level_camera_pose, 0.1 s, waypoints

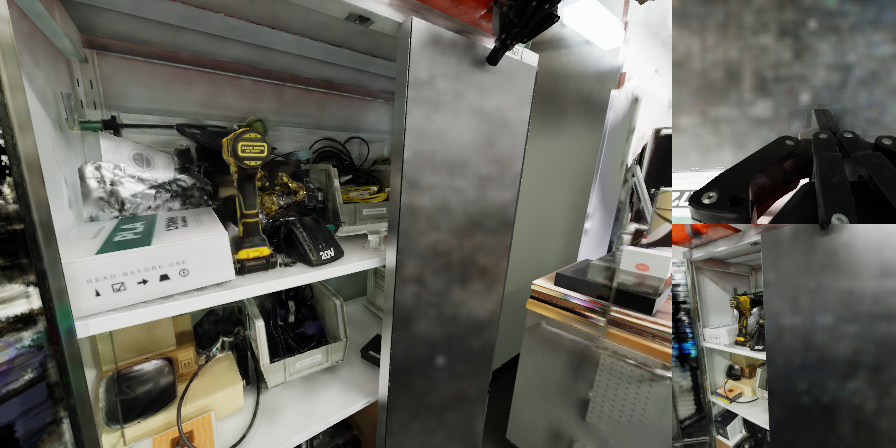R 292 -201 557, -22 68 70, -96 0 -30, 0. Camera 490, 0 21 98, 100 -1 0
R573450389478568570404500470000

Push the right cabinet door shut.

R575449382477567571405500469021
